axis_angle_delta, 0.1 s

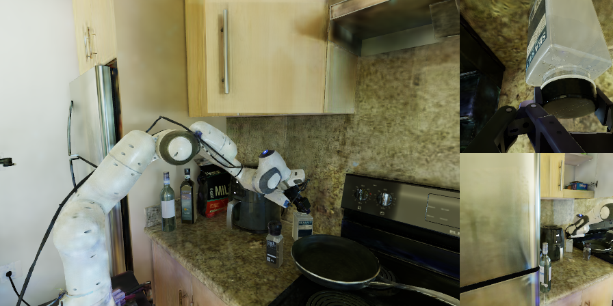R 834 -162 154, 57 -15 -81, 26 97 0, 54. Camera -46 -736 565, 61 78 -14, 79 -62 -1

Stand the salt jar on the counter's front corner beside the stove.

position: -0.2 0.1 0.8; gripper: 1.4
